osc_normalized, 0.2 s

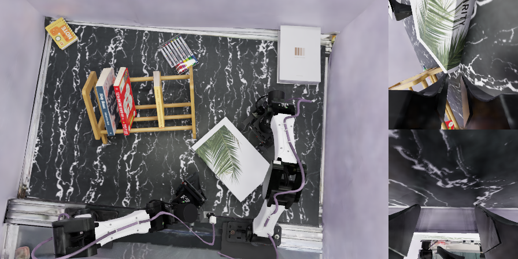R 354 -272 13, -15 15 -98, -68 -73 0, 81. L 188 -72 76, 56 -55 -62, -53 34 -78, 20. Camera 212 -69 1231, 13 1 -99, 8 -100 0

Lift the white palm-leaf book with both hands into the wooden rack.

[0.003, 0.001, 0.001, 0.000, 0.000, 0.000, -0.73, -0.042, -0.068, -0.092, 0.062, -0.037, -0.125, 0.58]
